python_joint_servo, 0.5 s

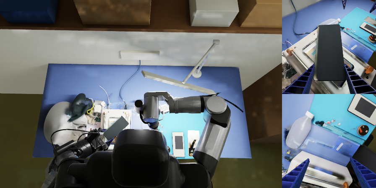R joints -85 -45 80 -115 -82 80 62, 270 -73 178, -2 -8 -100, -88 -47 6, 94. L joints 42 41 -3 -140 67 38 136, 207 150 160, 52 -62 -58, -73 -68 7, 65. Camera 50 -23 1340, 32 0 -95, 2 -100 0
right.servo_j([-1.489, -0.794, 1.395, -2.000, -1.432, 1.402, 1.079])
right.gripper.move(0.094)
left.servo_j([0.725, 0.720, -0.056, -2.449, 1.174, 0.668, 2.371])
left.gripper.move(0.065)

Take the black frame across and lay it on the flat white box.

left.servo_j([1.014, 0.721, 0.012, -2.454, 1.287, 0.403, 2.451])
left.gripper.move(0.023)
